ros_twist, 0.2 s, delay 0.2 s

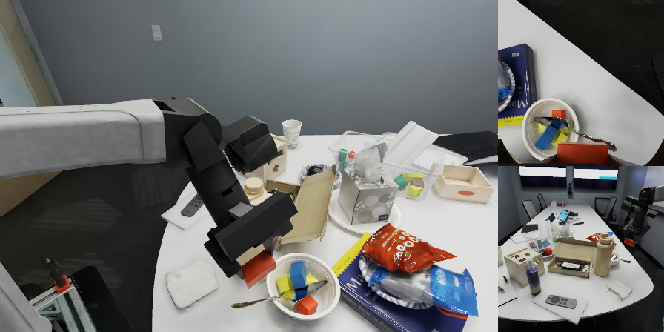R 318 -130 213, 10 -50 -86, -96 19 -22, 55. Camera 123 -333 569, 59 62 -52, 70 -71 -4

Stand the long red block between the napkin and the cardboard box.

twist: {linear: {x: 0.002, y: 0.262, z: -0.065}, angular: {x: -0.17, y: -0.03, z: 0.48}}
gripper: {position: 0.049}
